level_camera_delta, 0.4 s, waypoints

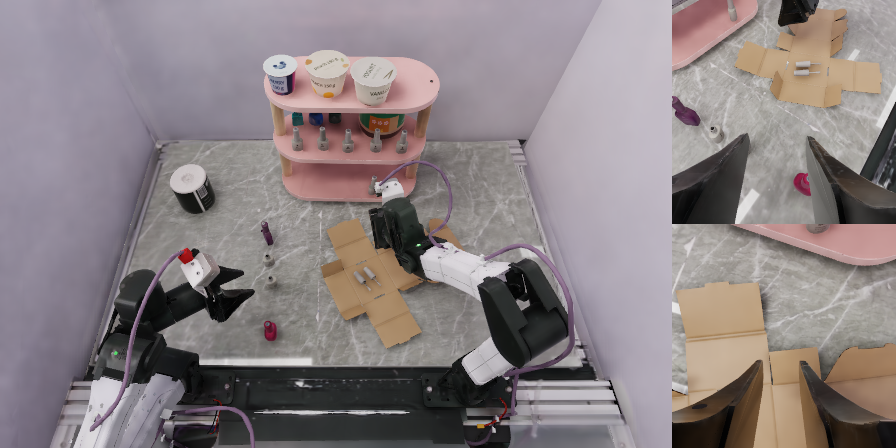R 111 870 552, -24 56 80, 95 -3 31, 31. L -187 739 345, 80 17 57, 58 -1 -81, 47. Camera 966, 0 84 54, 100 0 0

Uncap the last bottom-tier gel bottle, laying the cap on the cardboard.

R496489603552523515501 L500500500501501500499
